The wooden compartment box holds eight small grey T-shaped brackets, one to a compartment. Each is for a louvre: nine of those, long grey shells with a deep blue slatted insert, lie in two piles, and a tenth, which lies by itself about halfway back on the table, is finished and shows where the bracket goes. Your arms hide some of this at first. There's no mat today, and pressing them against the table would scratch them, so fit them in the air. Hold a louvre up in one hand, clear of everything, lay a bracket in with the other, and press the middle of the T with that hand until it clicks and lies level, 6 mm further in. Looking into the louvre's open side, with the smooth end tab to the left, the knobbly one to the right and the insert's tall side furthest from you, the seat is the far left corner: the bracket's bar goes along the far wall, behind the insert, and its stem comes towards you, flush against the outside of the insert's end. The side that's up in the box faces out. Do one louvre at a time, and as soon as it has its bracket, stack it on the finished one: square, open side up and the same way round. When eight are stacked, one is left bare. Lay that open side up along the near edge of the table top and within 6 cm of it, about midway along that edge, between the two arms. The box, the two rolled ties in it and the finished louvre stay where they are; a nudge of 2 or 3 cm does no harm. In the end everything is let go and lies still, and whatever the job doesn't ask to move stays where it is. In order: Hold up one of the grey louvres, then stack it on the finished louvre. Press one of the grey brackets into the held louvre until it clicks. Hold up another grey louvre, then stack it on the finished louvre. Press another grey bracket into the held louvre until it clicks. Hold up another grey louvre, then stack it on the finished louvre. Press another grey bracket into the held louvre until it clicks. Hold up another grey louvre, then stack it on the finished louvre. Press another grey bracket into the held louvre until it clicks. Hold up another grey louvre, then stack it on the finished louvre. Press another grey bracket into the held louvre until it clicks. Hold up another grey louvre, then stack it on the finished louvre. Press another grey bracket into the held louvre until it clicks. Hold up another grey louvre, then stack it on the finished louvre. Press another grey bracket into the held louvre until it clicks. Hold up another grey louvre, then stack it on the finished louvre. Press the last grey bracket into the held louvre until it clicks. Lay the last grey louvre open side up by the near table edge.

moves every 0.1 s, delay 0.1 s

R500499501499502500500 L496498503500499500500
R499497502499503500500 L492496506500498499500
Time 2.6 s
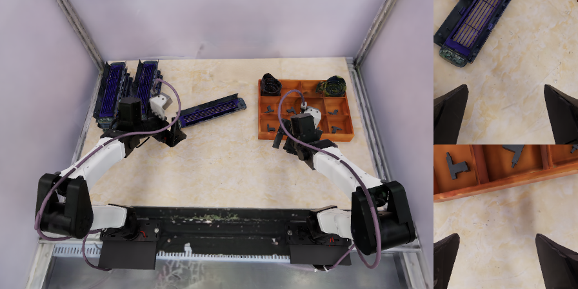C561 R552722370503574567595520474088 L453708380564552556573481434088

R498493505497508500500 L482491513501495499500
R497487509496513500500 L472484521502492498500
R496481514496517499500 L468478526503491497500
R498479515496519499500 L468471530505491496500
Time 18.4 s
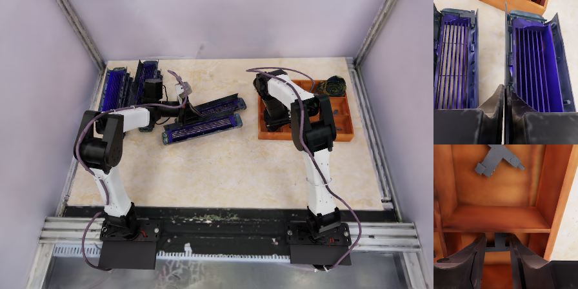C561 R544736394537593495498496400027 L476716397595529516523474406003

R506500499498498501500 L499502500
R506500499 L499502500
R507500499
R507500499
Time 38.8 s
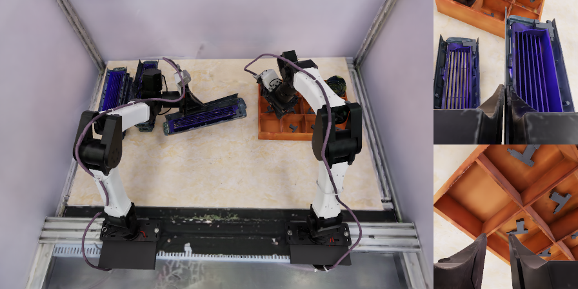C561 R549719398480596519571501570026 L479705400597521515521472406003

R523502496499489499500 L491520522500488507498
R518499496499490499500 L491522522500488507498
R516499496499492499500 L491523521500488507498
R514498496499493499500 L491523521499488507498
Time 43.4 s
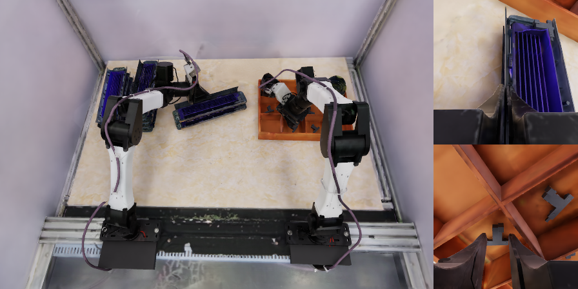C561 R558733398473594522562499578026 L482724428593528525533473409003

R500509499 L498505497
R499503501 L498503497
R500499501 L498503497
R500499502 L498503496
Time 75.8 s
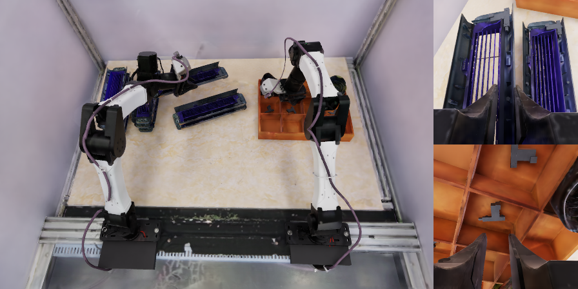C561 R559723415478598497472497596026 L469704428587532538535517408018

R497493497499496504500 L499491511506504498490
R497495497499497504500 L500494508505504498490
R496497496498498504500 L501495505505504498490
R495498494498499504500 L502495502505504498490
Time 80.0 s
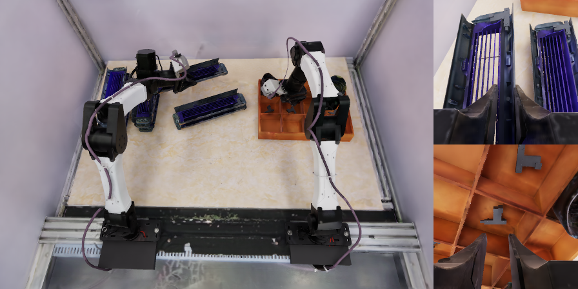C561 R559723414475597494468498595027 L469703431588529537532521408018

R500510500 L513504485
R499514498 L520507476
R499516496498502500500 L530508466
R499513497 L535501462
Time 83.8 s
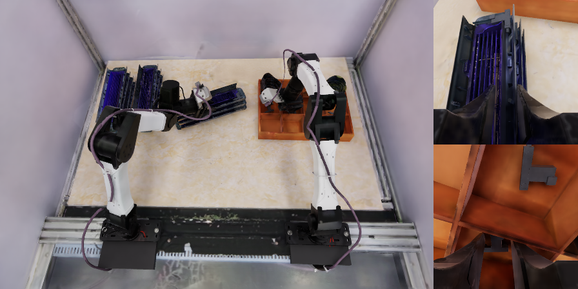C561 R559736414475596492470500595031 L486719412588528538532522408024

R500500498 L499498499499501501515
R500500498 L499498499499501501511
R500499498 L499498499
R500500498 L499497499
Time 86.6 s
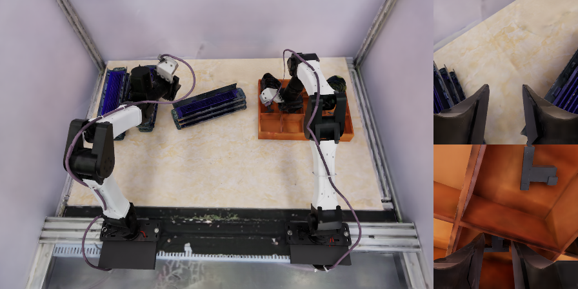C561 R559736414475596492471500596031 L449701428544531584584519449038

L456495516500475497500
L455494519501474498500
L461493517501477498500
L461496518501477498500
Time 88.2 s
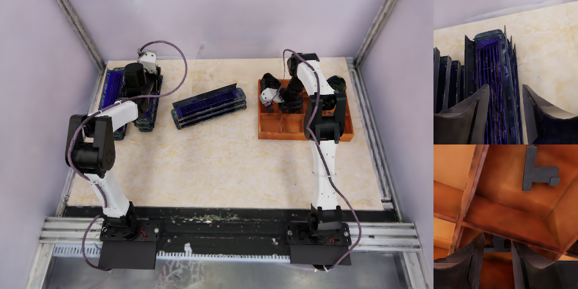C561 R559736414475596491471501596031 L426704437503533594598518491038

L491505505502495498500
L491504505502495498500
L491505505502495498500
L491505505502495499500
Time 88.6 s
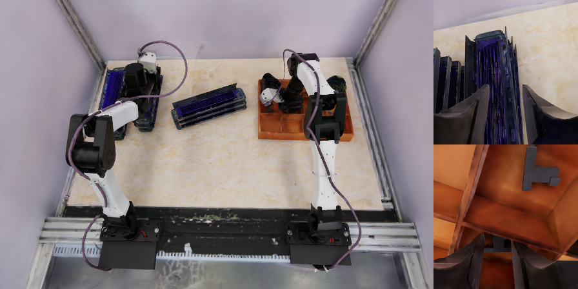C561 R559736414475596491471501596031 L426704437502533595598518492038

L492505504502496499500
L494503502501497499500
L497501501
hold
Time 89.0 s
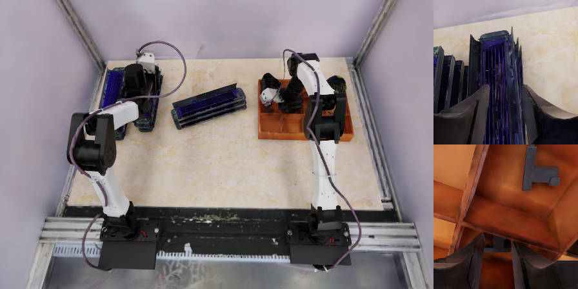C561 R559736414475596491471501596031 L424705439499531595598517496038

L501502499
L501503498
L501503498
L501503498
L501503498
L501503498
L501502498
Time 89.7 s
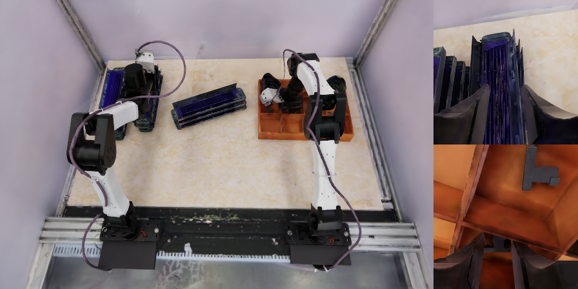C561 R559736414475596491471501596031 L423704439498530595599517496038

L501502499
hold
hold
L501503500500500500506
L500506500500499500506
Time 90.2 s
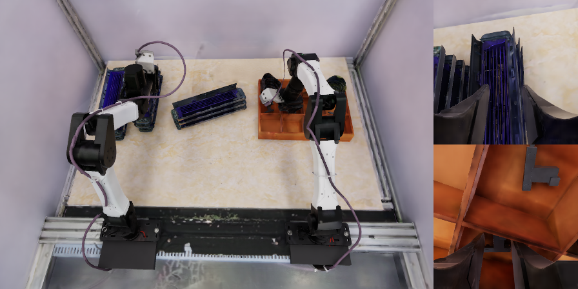C561 R559736414475596491471501596031 L423705439498531595598517496039

L500514502500498500500
L500520505500496500500
L499524506501495500500
L499523505501495500500
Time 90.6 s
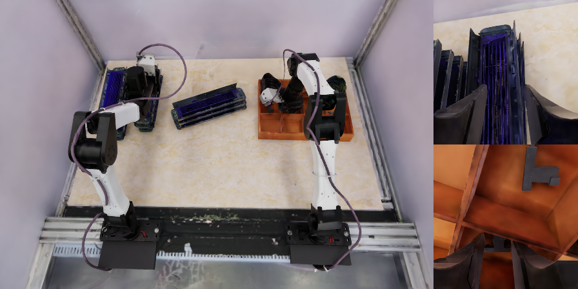C561 R559736414475596491471501596031 L423710439496533594598517498044

L501516505502496500500
L503506505504497499500
L503502505504498499500
L503502504504499499500
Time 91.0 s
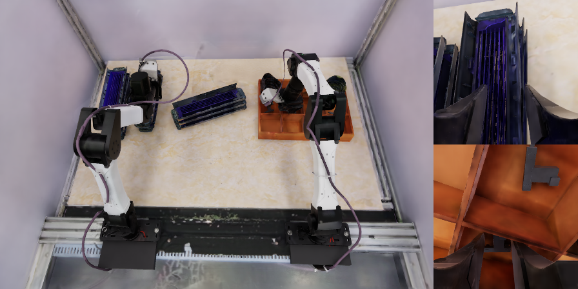C561 R559736414475596491471501596031 L422717439493534594598518501044

L503504503503499500500
L503507502
L503505502
L503504502
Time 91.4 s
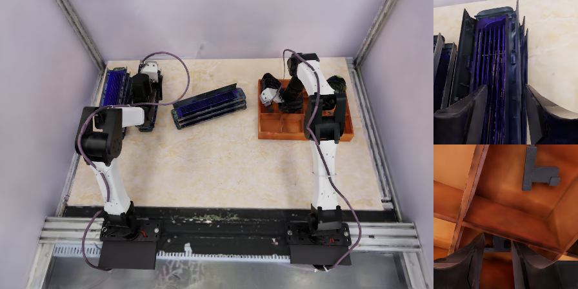C561 R559736414475596491471501596031 L422719439492533594598518502044

L503503502
L504502502
L504501502
L503500502
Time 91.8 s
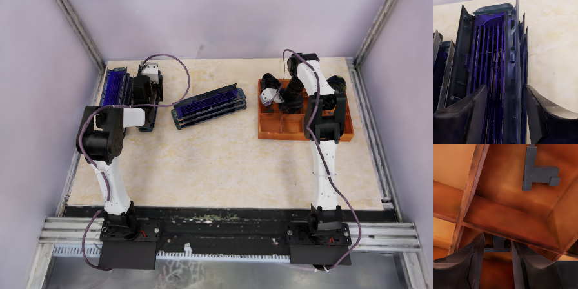C561 R559736414475596491471501596031 L422720439492533594598518502044

L504500501
L504500501
L503500501
L502500501
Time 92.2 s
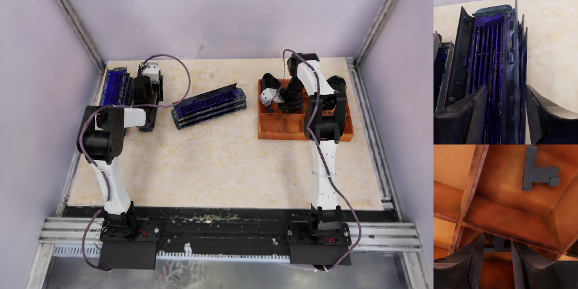C561 R559736414475596491471501596031 L422720440492532595598518503044

hold
hold
hold
R500500500500500500477 L500500500500500499460
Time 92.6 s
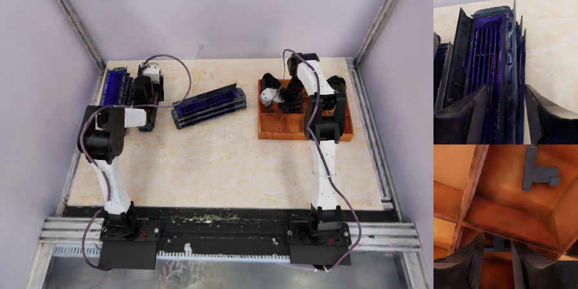C561 R559736414475596491471501596031 L423720440492531595598518503044

R500500500500500500477 L500500500500500499460
R500500500500500500485 L500501499500500499470
L499504498498500500483
L499503498498500500483
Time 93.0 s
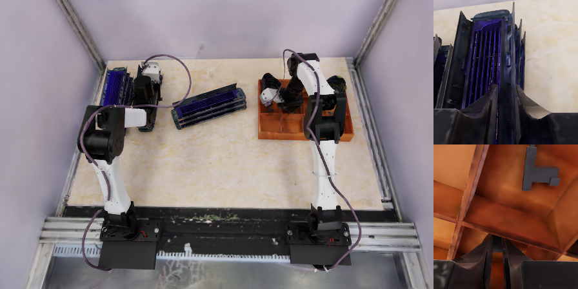C561 R559736414475596491470501596011 L423720440492530595598517503018

L499503498498500500483
L499499498
L500495498
L500485498
L500475498
L506465492498504500490
L511456488500507500490
R500496500 L520448483502511500490
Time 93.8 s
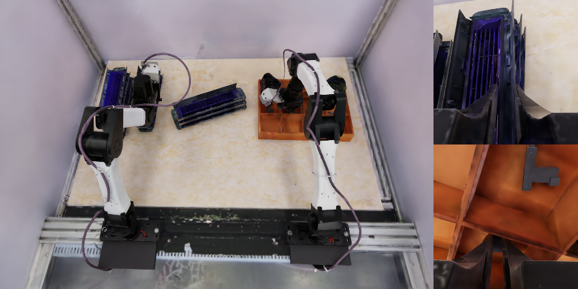C561 R559736414475596491470501596011 L423719437492536593598518502018

R500493500 L528443479505514500490
R500492500 L530445480507515500490
R500485499502500500500 L533447479507517500490
R500479497 L533450478507518500490
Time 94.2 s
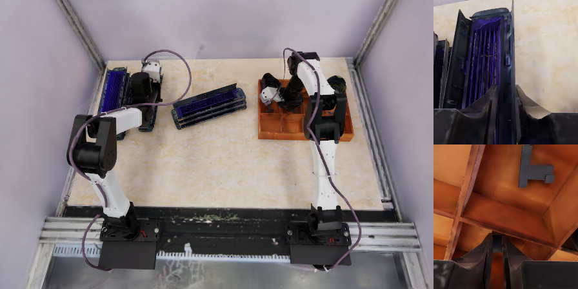C561 R559735415475596492470500596011 L429711431501537593598516492018

R501473496503500500500 L534451474507519501490
R501472497503500500500 L527455481508516501490
R500463499505500500500 L528454480509517501490
R500455499506500500500 L528454479509518501490
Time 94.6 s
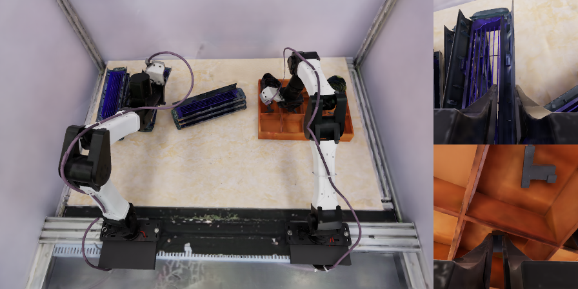C561 R559734414475596491470501596011 L437705424514538591597514479018

R500447500508501500500 L532454473508520501490
R501450501508501500500 L529456479508517501490
R499454498507501500500 L529454478509518501490
R498460496505502500500 L529457475509519501490
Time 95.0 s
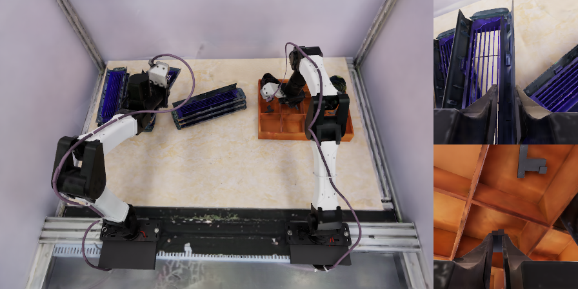C561 R559727414475597494470498595011 L444699416527538589593512466018

R497464494504503500500 L531457469508521501490
R497468495504503500500 L526460476509518501490
R493466492505505500500 L527459475509519500490
R489464489505507500500 L527461472509520500490
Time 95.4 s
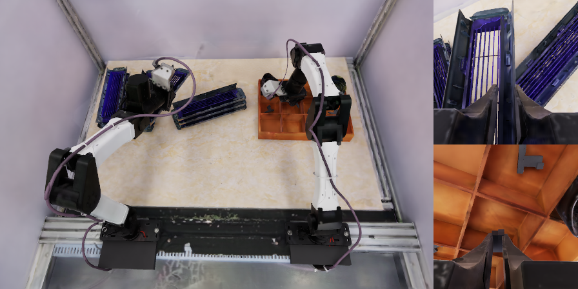C561 R559723413475597496472497596011 L451692408541537583587512452018

R486465485505509500500 L529461468508522501490
R482468481505512500500 L532461462509525500490
R479473478505515500500 L532464459509527500490
R482478482505514500500 L527469465509524499490
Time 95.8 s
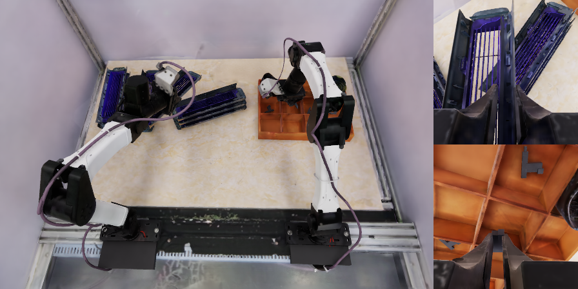C561 R554717407475597497479497598011 L458687399556537574577511437018

R479480481506518500500 L524483464509525499490
R476482478506521500500 L523494462509527499490
R480485480505519499500 L519496467508524499490
R478483481506520499500 L518498470510525498490
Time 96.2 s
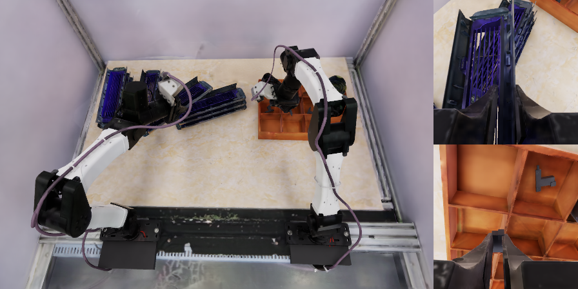C561 R548715399475597499491499600011 L463690389568538563565509425018

R478484484507522500500 L517498472512525497490
R481488481505522500500 L515500473513524497490
R477486481505524500500 L514503475514524496490
R475484484506525501500 L512502479516523495490
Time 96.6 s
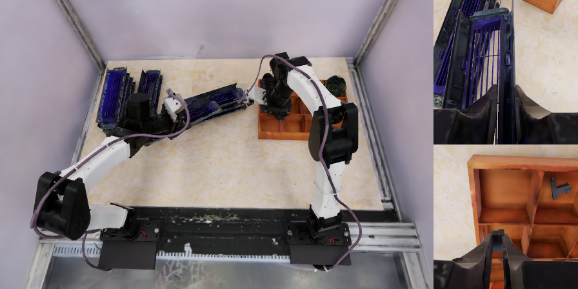C561 R541714392476597503507499600011 L466700379578541547550505414018

R477486486505524501500 L511498484516521494490
R476485486505525502500 L510503485516521494490
R475485488505527503500 L510507486515522494490
R479486490505524502500 L509508489514520495490
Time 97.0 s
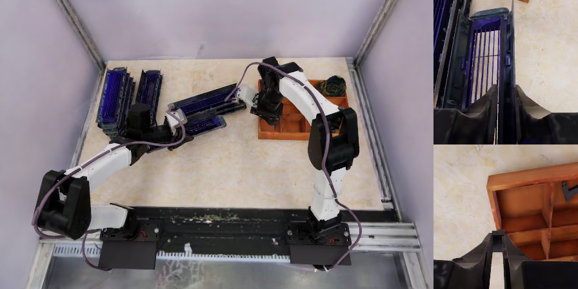C561 R534712386477597508526499597011 L467708372585538536537505407018

R475484492505526503500 L508508489513518495490
R472482494506529504500 L508504491514517495490
R469481496506532505500 L507499494514515494490
R466478497507533506500 L506496497513513495490
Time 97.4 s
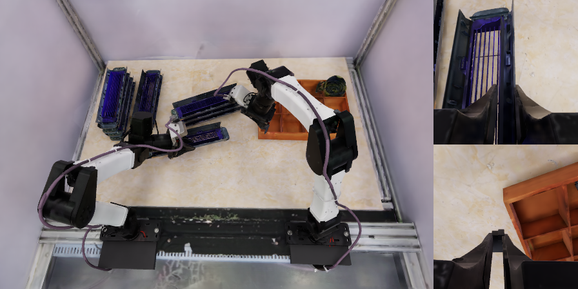C561 R524711381478597512548500588011 L468717367590537524524505403018

R466476500508534507500 L506489500513511495490
R465473503509535507500 L506484502512509495490
R464470506511536508500 L506483502511507495490
R463469507511536508500 L505484503510506495490
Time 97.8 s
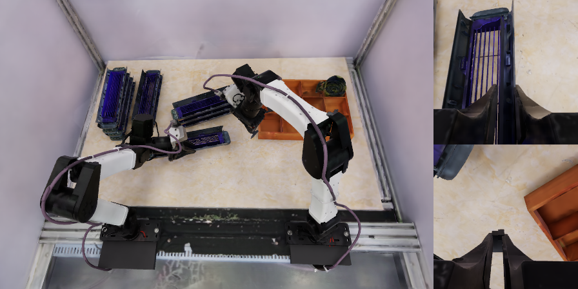C561 R514708378480596518570501571011 L468718366591536522520507402018

R464472506511536507500 L505485503510506495490
R465474506510536507500 L504485502509506495490
R466479505510537506500 L504487502508505496490
R468485504508536505500 L503490501506504497490
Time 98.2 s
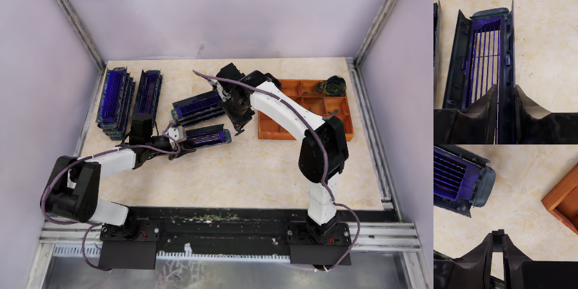C561 R503701377481593530587502549011 L469716367593532521518512402018

R479492504506528502500 L502494500503502499490
R483496504506526502500 L501496500
R487499505506524501500 L500498501
R490498506506520501500 L500498501
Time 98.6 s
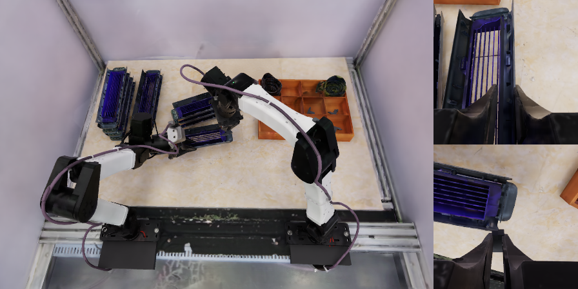C561 R496701376487593535595502530011 L469715367594530519515515402018

R492501507506514501500 L500498501
R496504507506510501500
R498505508506508500500
R498508507506506500500
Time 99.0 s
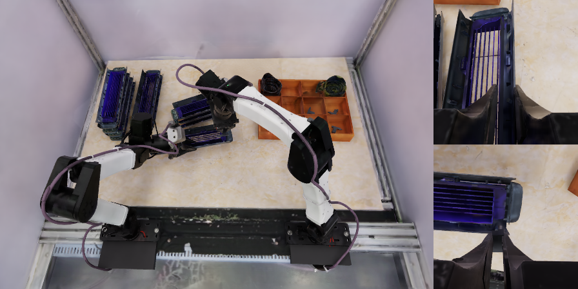C561 R494703376490593536598503520011 L469715367594530519515515402018

R498506507506505500500 L500498501
R497507507506504500500 L500498502
R497506508506504500500 L499499502
R497507508506504501500 L499499503
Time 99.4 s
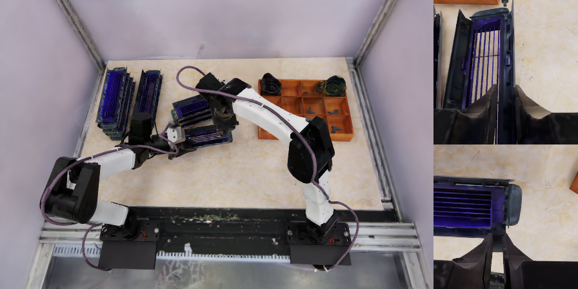C561 R494705376491593536598502518011 L469715367593530519515514402018

R498507508506504500500 L500499503
R498505507506503500500 L500499502
R498501508507503500500
R498500508507503500500
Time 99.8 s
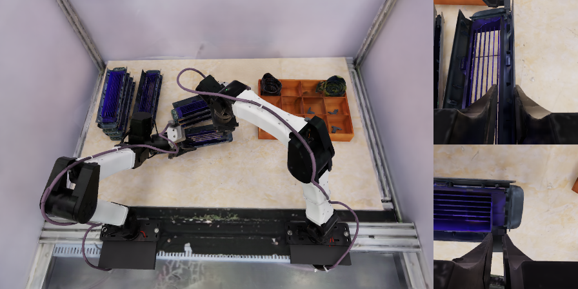C561 R494707376491593536598502517011 L469714367593530519515514402018

R498499507506503500500
R498498507506503500500
R498498506506503500500
R499499506505503500500
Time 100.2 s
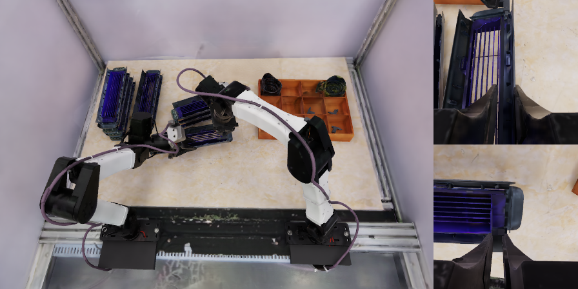C561 R494708376492592538599502517011 L469714367593530520516515402018

R500498504504502501500
R500496503503501501500
R500495502
R500493501
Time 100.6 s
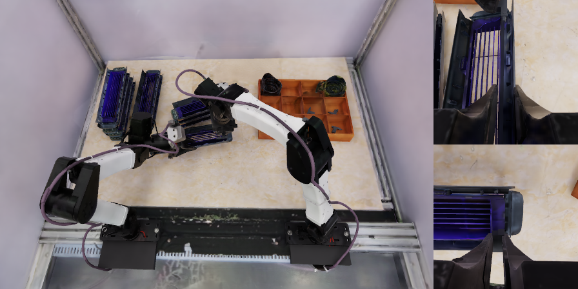C561 R494709377493591541599501515011 L469714367593530520516515402018

R500493500
R500494500
R500494500
R500495500
R500497500
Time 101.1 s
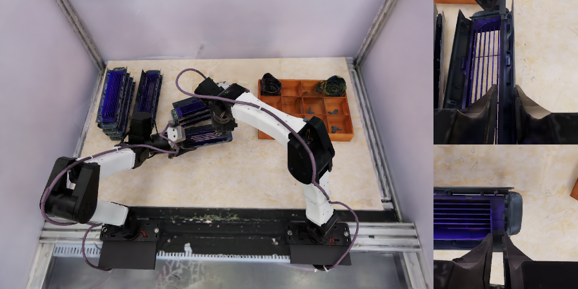C561 R494708377493591542599501515011 L469714367593530520516515402018

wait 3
R500503499498500499500
R500506499
R500507499
R500510498497500498500
R500513498496500497500
R500513498496500497500
R500513498496500497500
R500513498496500497500
R500513498496500497500
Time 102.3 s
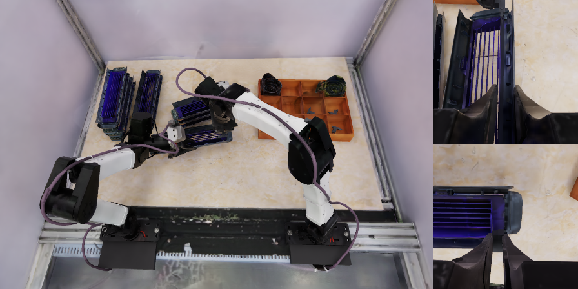C561 R494708377493591542599501515011 L469714367593530520516515402018

R500512499497500498500
R500508499
R500503499
hold
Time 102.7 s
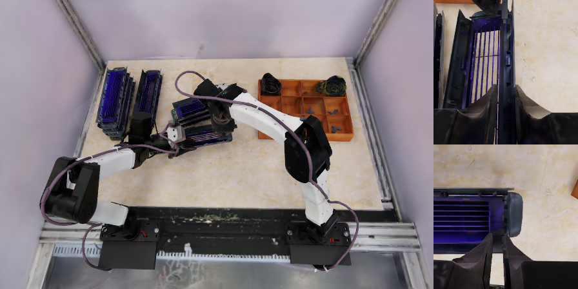C561 R494711377495592540599499515011 L469714367593530520516514402018

hold
R500501499
R500502499499500500500
R500503499499500500507
R500502500499500500507
R500502500499500500506
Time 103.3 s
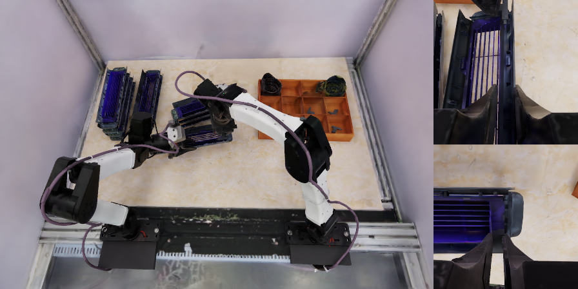C561 R494711377494592539599499515014 L469714367593530520516514402018

R500502500
R501502500
R501502501
R501499500
R501496500501500500500
R500488500503500502500
R501480500504500504500
R502478497503500504500
R502476494502499505500
R502480493501499504500
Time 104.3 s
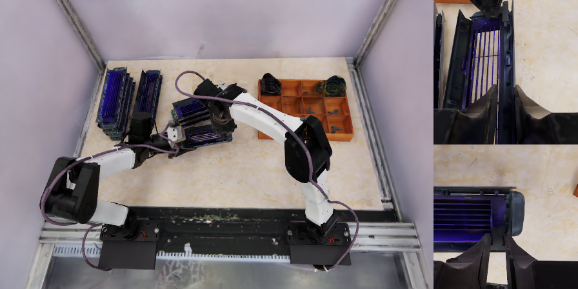C561 R493710377494592539599500516017 L469714367593530520516514402018

R502485492499499503500
R502489493
R502493495499499501483
R502496497499500500483
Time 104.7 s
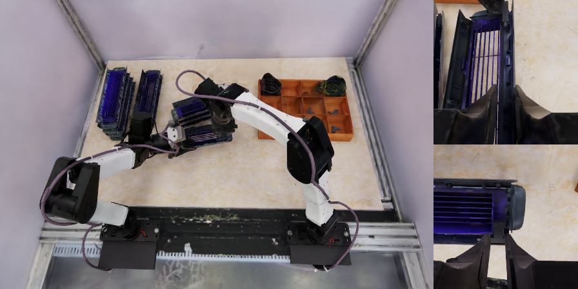C561 R494709375492592537599502516013 L469714367593530520516514402018

R502496498500500500491
R501495498
R501495499
R501495499
